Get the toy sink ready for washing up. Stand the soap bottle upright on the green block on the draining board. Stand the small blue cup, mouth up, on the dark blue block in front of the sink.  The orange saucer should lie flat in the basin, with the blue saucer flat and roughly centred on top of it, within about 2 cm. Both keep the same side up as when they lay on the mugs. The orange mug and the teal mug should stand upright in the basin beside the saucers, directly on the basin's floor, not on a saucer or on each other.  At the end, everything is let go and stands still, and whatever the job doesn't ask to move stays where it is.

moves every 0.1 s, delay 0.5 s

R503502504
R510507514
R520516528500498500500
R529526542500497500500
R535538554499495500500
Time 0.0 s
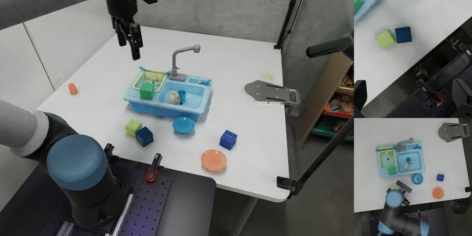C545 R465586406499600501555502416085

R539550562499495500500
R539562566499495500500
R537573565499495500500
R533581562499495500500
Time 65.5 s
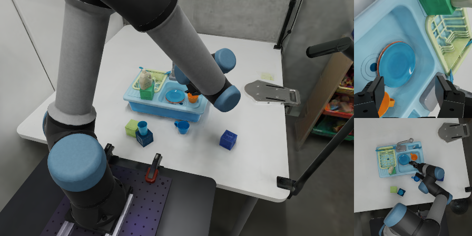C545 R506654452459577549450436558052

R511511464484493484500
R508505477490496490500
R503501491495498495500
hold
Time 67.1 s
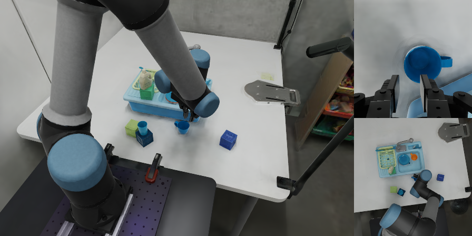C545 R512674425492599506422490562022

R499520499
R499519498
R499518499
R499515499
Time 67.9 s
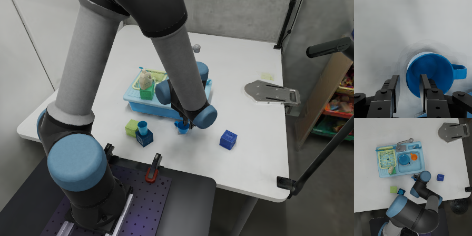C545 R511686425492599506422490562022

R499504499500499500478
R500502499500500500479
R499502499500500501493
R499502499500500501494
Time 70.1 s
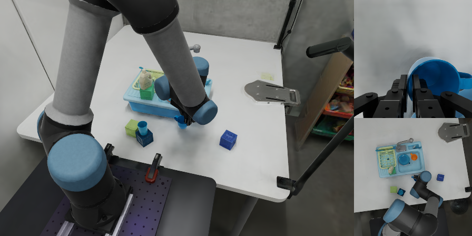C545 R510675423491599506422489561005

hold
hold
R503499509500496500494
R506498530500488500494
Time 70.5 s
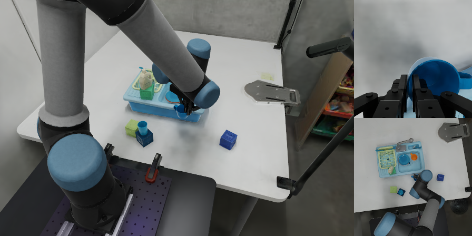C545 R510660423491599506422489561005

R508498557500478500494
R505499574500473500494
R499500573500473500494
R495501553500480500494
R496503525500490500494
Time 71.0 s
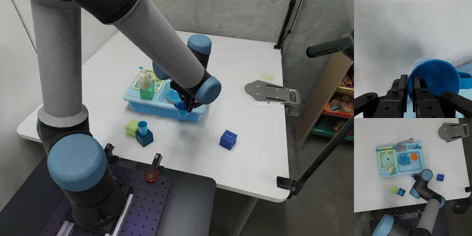C545 R512659427491599506419490557005

R498503506
R499502500
R499502500
R499502500
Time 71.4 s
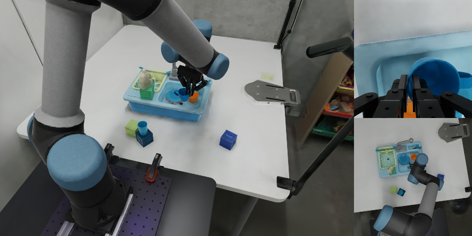C545 R513658452490599503405490529005

R499502500
hold
hold
hold
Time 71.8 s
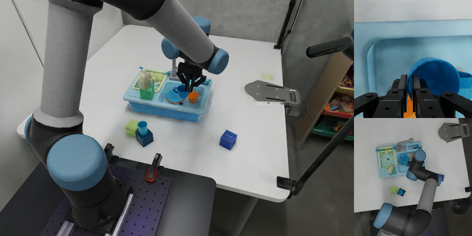C545 R512659454490599503404490526005

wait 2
R503506499
R505511498
R507515498
R507513498
R505515498
R503515498
R501517499
R501517499
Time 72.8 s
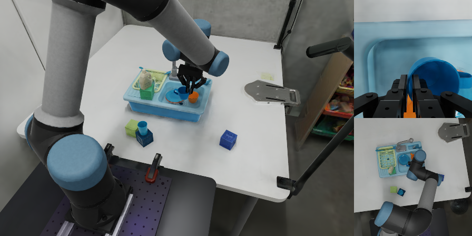C545 R513662453490599503404490526005

R501516498
R500515498
R500516498
R500517498
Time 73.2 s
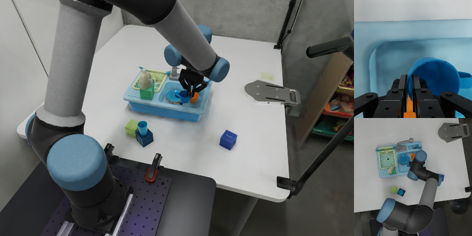C545 R514667453490599503404490526005

R500518498
R500516498
R500513498
R500511498
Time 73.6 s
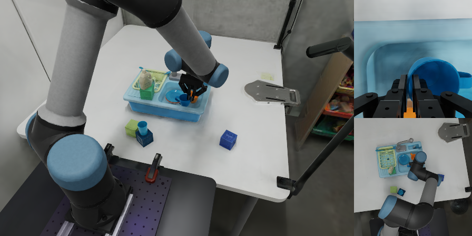C545 R514673453490599503404490526005

R500508498
R500506498
R500503498
R500502498
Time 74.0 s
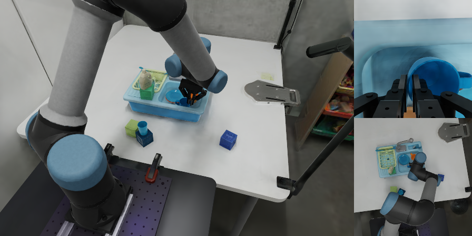C545 R514678453490599503404490526005

R500502498499500500516
R500502498499500500516
R500501498500500500516
R500500499500500500507
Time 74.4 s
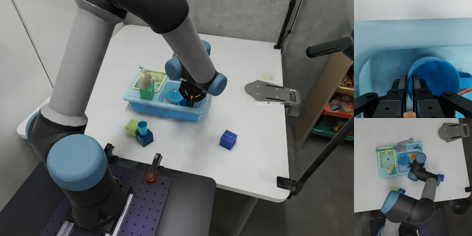C545 R515680453490599503404490526005

hold
hold
hold
hold
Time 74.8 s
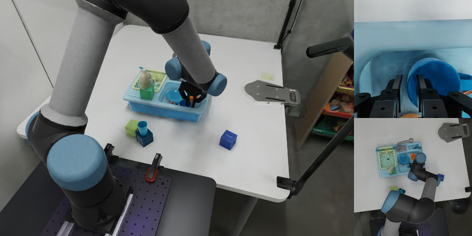C545 R514681453490599503404490526021

hold
hold
hold
R500493501
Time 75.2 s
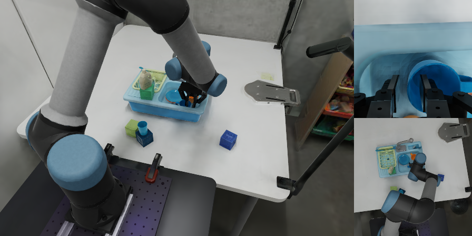C545 R514681452490599502404490526022

R500487501
R500465501
R500448501
R495439507
R490444513
R486448517
R486448517
R486448516501500500540
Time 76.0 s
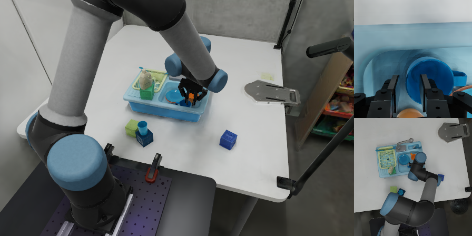C545 R514670452490599502404490526022

R486447516501500500540
R491466510500500500540
R495485505500500500540
R499499501500500500540
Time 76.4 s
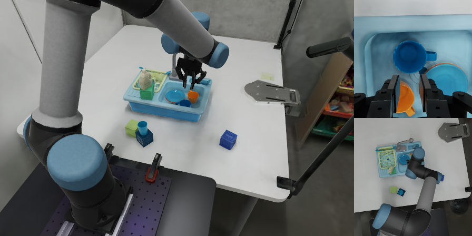C545 R510651457490600502404490526022

R499499501500500500528
R500499500500500500517
R500500500500500500505
hold
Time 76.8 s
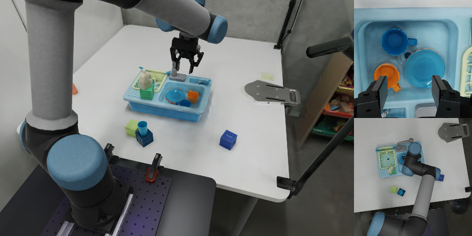C545 R507638461490599502404490526057

hold
hold
hold
hold
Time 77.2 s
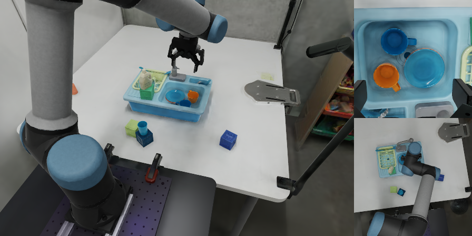C545 R507638461490599503404490526085

hold
hold
hold
hold
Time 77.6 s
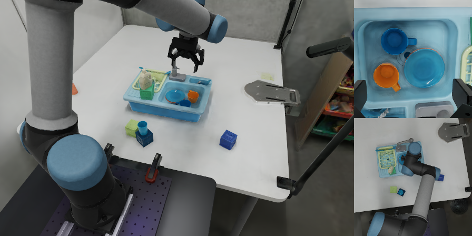C545 R507638461490599503404490526085

hold
hold
hold
hold
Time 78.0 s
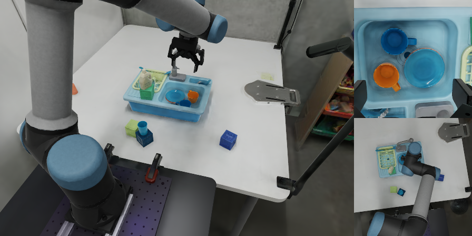C545 R507638461490599503404490526085

done
